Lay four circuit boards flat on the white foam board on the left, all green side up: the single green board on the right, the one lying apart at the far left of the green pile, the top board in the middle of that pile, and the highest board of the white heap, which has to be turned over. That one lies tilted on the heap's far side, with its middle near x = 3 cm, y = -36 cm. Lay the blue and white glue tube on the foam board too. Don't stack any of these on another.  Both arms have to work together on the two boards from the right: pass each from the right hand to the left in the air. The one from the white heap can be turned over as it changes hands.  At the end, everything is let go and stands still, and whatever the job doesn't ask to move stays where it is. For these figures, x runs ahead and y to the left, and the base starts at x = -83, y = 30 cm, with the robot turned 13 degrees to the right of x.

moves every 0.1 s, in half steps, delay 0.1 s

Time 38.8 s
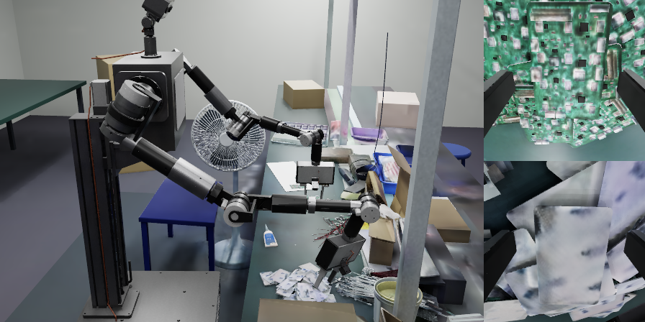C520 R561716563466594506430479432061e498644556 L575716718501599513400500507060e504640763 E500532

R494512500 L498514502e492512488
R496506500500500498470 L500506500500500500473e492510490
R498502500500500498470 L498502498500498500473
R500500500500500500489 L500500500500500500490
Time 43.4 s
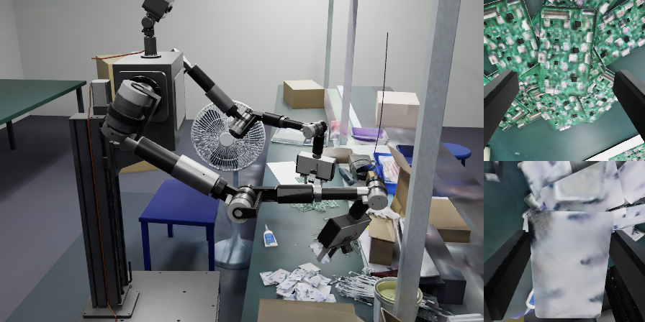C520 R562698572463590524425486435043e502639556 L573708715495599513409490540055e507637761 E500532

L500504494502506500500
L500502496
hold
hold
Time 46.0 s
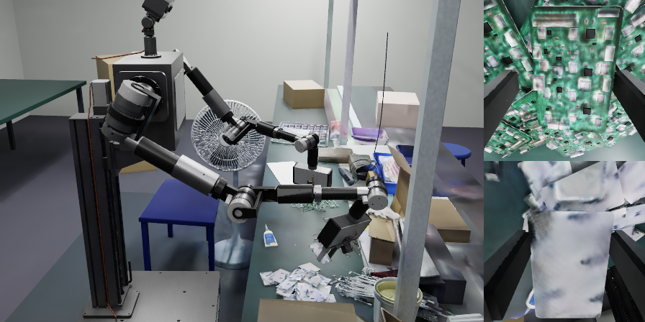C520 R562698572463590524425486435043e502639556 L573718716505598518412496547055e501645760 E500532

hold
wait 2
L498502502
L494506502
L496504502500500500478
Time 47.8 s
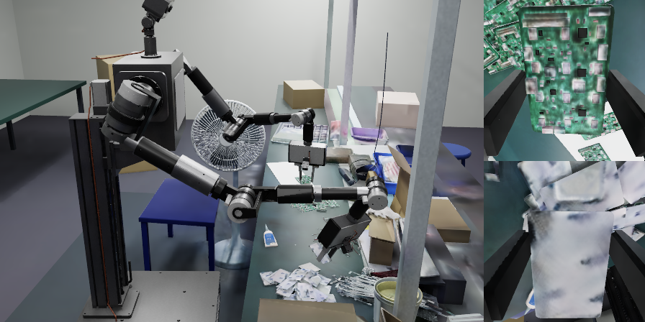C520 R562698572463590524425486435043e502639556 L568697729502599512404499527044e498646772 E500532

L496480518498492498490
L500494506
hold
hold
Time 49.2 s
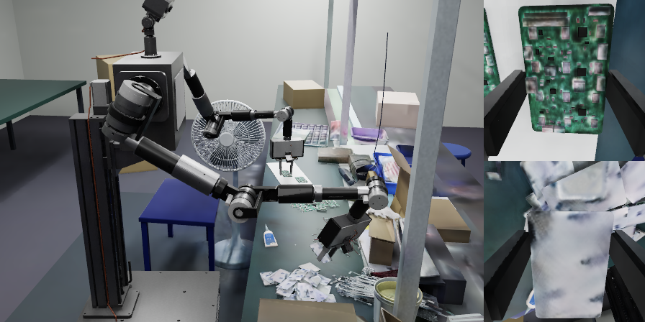C520 R562698573463590524425486435043e502639556 L551713784499600500402499480044e468652811 E500532

hold
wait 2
L502512500
L502524498
L500516500
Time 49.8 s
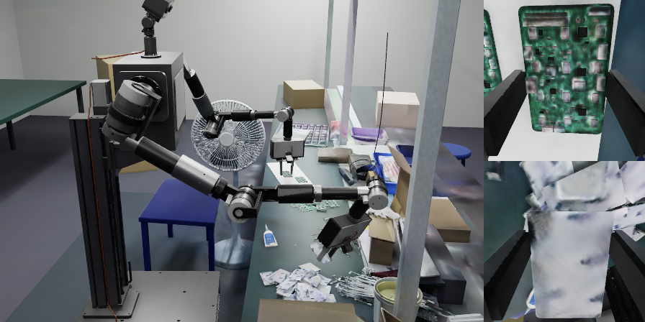C520 R562698572463590524425486435043e502639556 L552714783500600500402500480044e468652810 E500532

L500516500502500498490
L500524500
L498524498
L498520500
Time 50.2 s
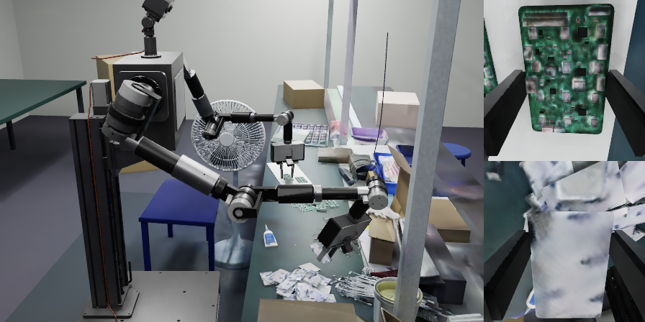C520 R562698572463590524425486435043e502639556 L553718783501600501402501480044e468653810 E500532

L498510500500500500514
L500502500500500500514
hold
hold
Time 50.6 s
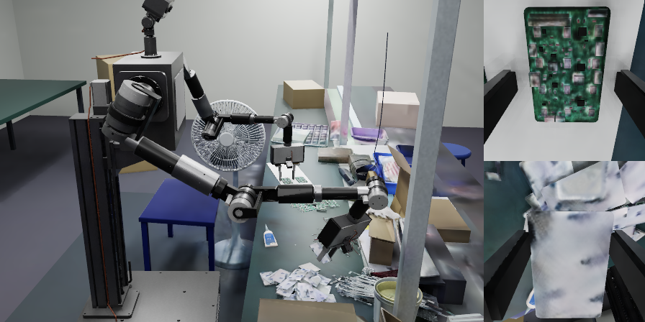C520 R562698572463590524425486435043e502639556 L552720783501600501402501480057e467653809 E500532

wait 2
L498472494
L498444490
L494432464
L492424442
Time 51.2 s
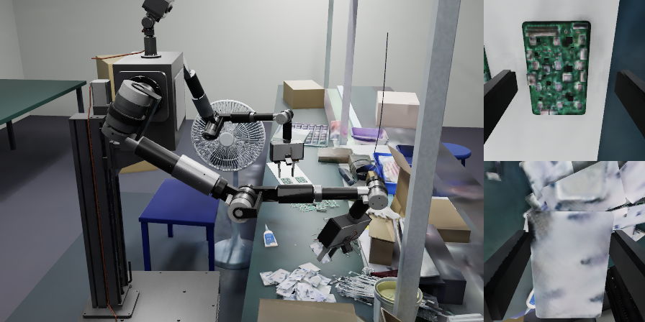C520 R562698572463590524425486435043e502639556 L551713781500600501402500480057e468653809 E500532

L492422434500500500508
L492422430498498500508
L492422430498498498506
L492422430500500498505
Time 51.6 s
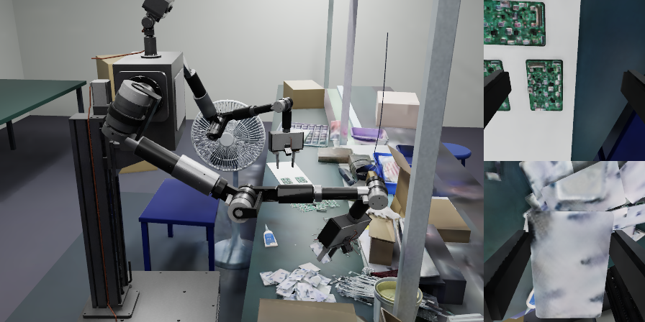C520 R562698572463590524425486435043e502639556 L548697767500600501402500479066e474652804 E500532

L492424432500500500505
L492426432
L494442448
L496458462
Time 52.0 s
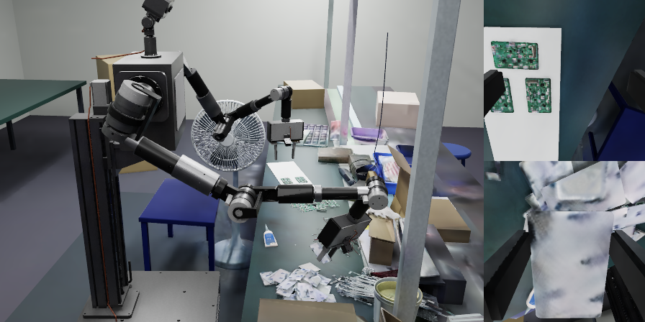C520 R562698572463590524425486435043e502639556 L546682754500600501402500478072e482651797 E500532

L500478480
L502494492
hold
hold
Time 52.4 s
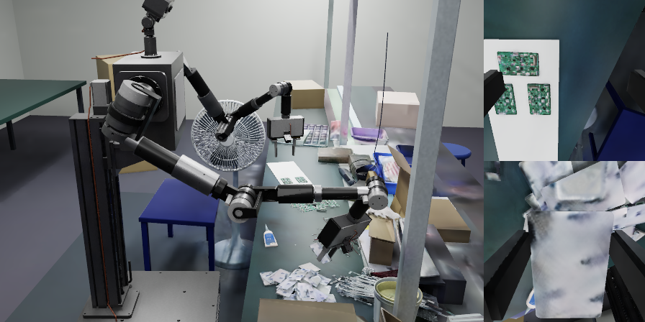C520 R562698572463590524425486435043e502639556 L546678750500600500402500479072e485650794 E500532

L500508484e500504490
L502534440498496504500e506514458
L499564378496496510500e513524416
L489584322496498512500e515530378
L475592280496498510500e511528350
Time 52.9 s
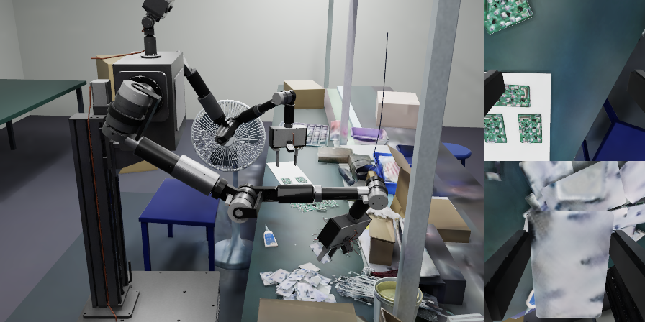C520 R562698572463590524425486435043e502639556 L547687733497600499403496476072e487653780 E500532

L457584252498500508500e505518330
L443566242502504504500e499504320
L433542246502506498500e493488322
L433518268502506492500e485476338
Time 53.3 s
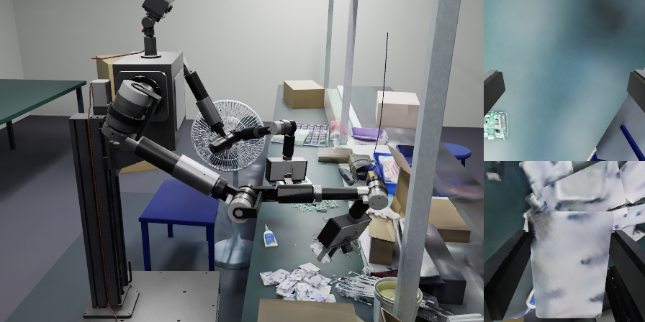C520 R562698572463590524425486435043e502639556 L538704681493600499403493475072e488656747 E500532

L439500306502506490500e481470362
L451490354500506490500e481470396
L469488414500504492500e488480440
L488494468e496492476
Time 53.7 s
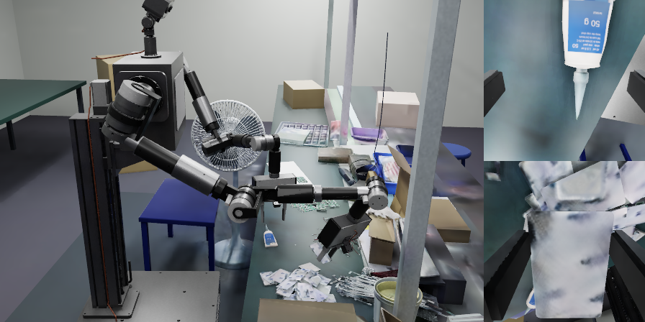C520 R562698572463590524425486435043e502639556 L527704644500600499402500479072e485651721 E500532

L498498494
hold
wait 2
L498512498
L496524496500502502500
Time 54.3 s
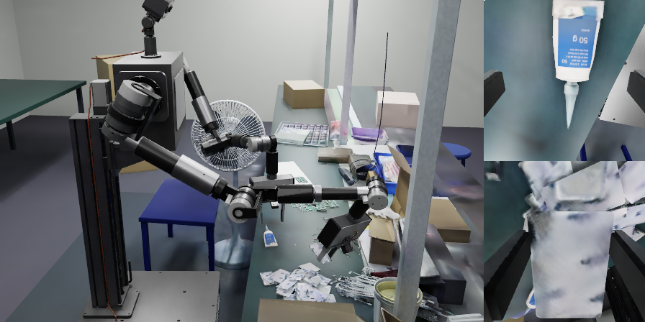C520 R562698572463590524425486435043e502639556 L526704642501600499402501479072e484651718 E500532

L494526498500504502500
L496526498500504500500
L496526496500504500500
L494526496500504500500
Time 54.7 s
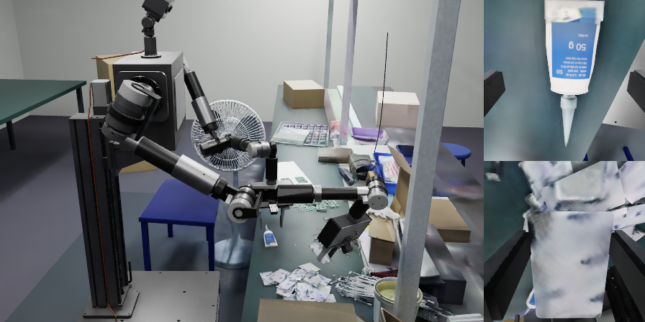C520 R562698572463590524425486435043e502639556 L525709641500600499402500481072e483652719 E500532

L496528498
L498528500
L498526502
L498526502
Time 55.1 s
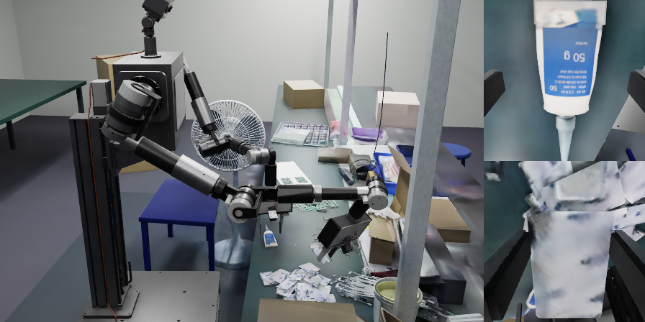C520 R562698572463590524425486435043e502639556 L524715641500600499402500482072e482653719 E500532

L500522500
L500516500
L498508500500502502460
L500502500500502502460
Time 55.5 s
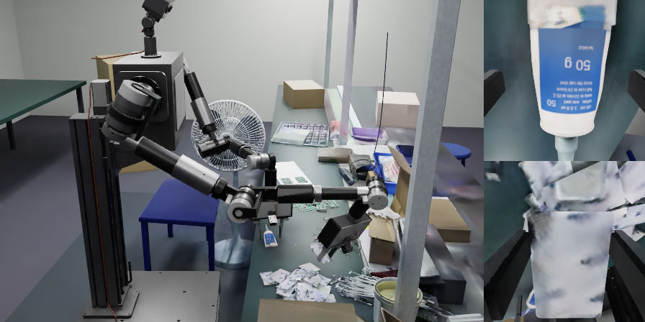C520 R562698572463590524425486435043e502639556 L525719641500600499401500483059e482653719 E500532

L500500500500500500478
L500500500500500500489
L500498500500500500491
L500498500500500500492
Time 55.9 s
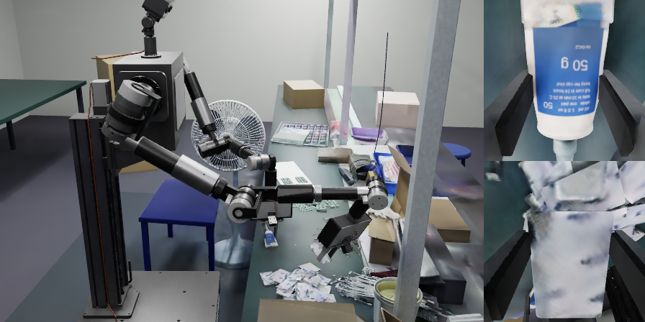C520 R562698572463590524425486435043e502639556 L524720641500600499401500484034e482653719 E500532

L500500500500500500492
L502472506
L502444512
L506428534
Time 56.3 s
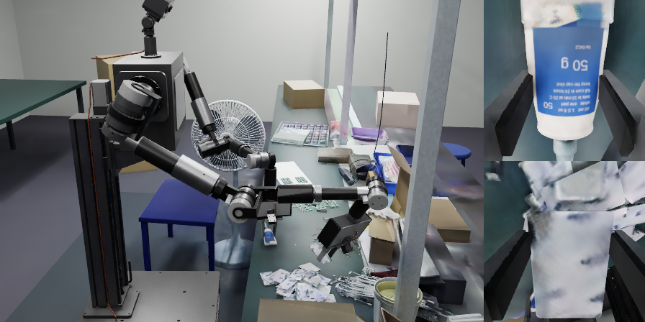C520 R562698572463590524425486435043e502639556 L524716642499600500401499484034e482653720 E500532

L508424558500498498490
L512426566
L512426566500498500490
L512424568
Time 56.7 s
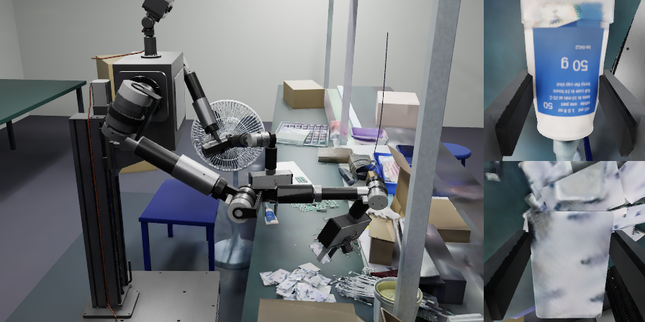C520 R562698572463590524425486435043e502639556 L525701653500600500402500483034e485654727 E500532

L512424568498498500490
L512426566
L510428564500496498490
L508444548
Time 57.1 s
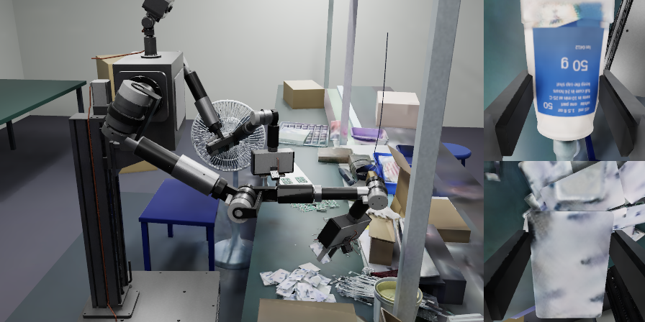C520 R562698572463590524425486435043e502639556 L527685668499600500402499481034e488654734 E500532

L506460532e528482532
L504478516e522484524
L506492508
hold
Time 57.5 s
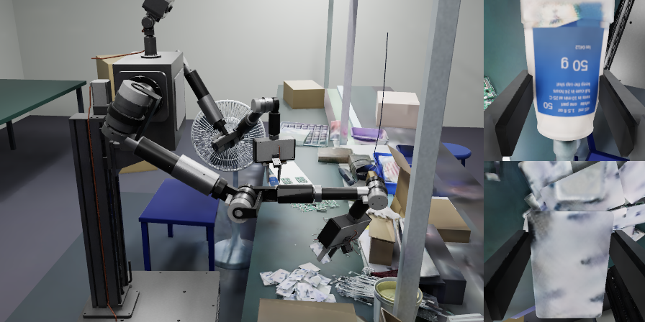C520 R562698572463590524425486435043e502639556 L529678675501600500402500480034e492652739 E500532

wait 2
L504506512500500502490e498502510
L516526542498500506490e494512534
L531548586498500510490e488522566
L541568632498498514490e481528596
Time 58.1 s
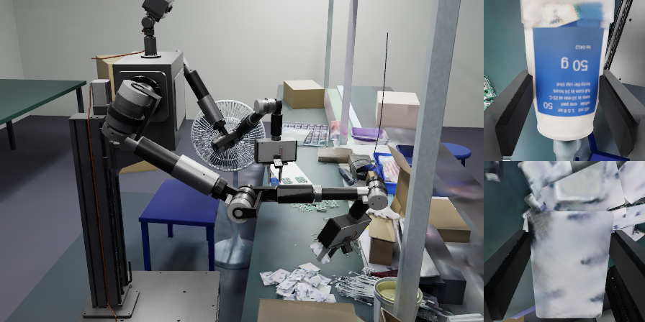C520 R562698572463590524425486435043e502639556 L530679677499600499402498481034e492652741 E500532

L547578672498496514490e473528620
L548580708498494512490e463524640
L544572736496494508490e453514652
L536556758496494502490e443502656
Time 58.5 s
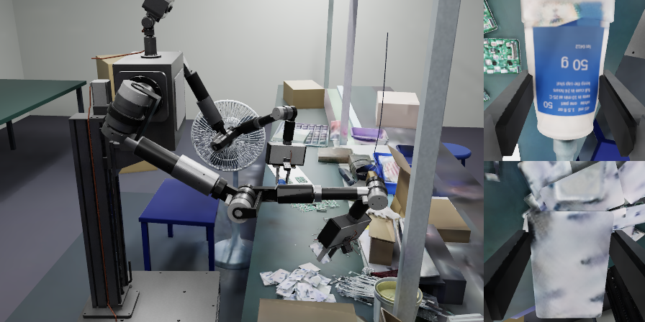C520 R562698572463590524425486435043e502639556 L541697717489599496403488481034e485658769 E500532

L528534768500496498490e437490653
L520510766502496492490e437476643
L512488752504496488490e437468629
L504472728508500488490e443462610
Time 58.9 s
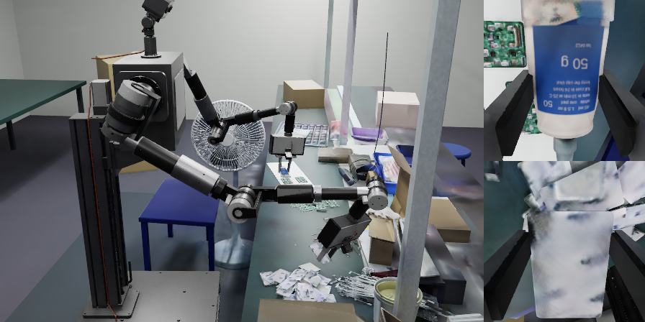C520 R562698572463590524425486435043e502639556 L547703765491599494403490480034e474657797 E500532

L500464688508500488490e453462588
L497464640506500490490e465468564
L497476582504500494490e478480536
L498490532e492490514
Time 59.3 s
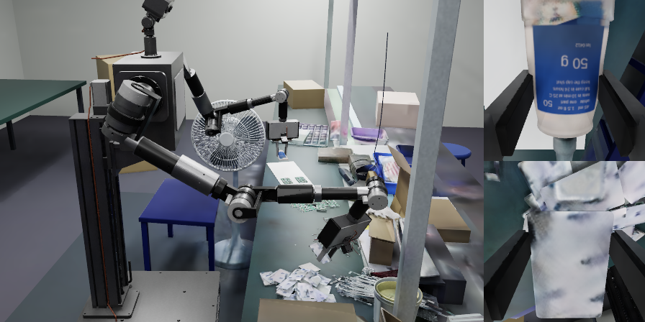C520 R562698572463590524425486435043e502639556 L547697805499600499402499481034e464650816 E500532

L500498506
hold
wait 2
L498510500
L498522500
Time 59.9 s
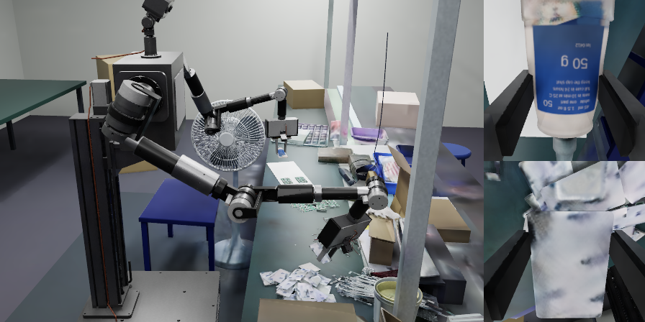C520 R562698572463590524425486435043e502639556 L547696810501600500402501480034e463648818 E500532

L498516500
L498516500
L500524500
L498516500
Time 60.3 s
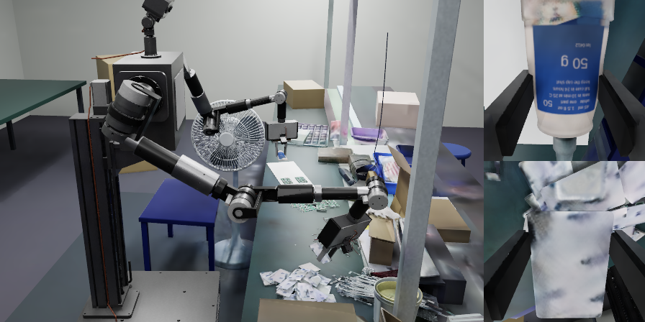C520 R562698572463590524425486435043e502639556 L547700810501600500402501480034e461649818 E500532

L498516500
L500524500
L498516500
L498516500
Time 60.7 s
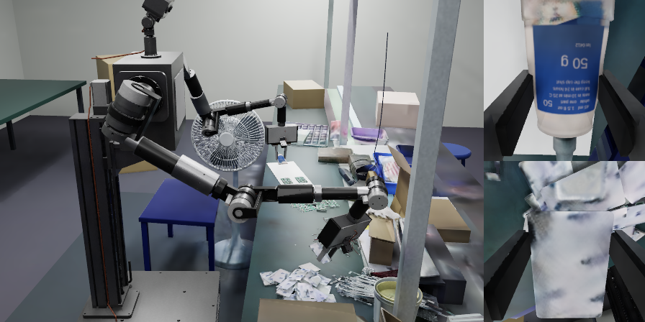C520 R562698572463590524425486435043e502639556 L547704810501600500402501480034e460651817 E500532

L498524500
L498516500
L498516498
L500524500
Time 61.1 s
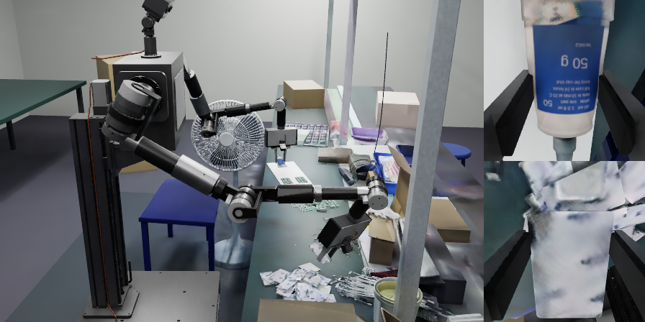C520 R562698572463590524425486435043e502639556 L546707810500600500402500480034e460651817 E500532

L498516500
L498516500
L500524500
L498516498
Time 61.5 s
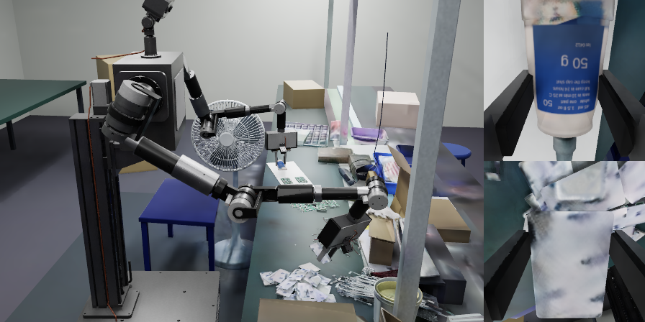C520 R562698572463590524425486435043e502639556 L547712810501600500402501480034e459652816 E500532

L498516500
L500522500
L498522500
L498520500
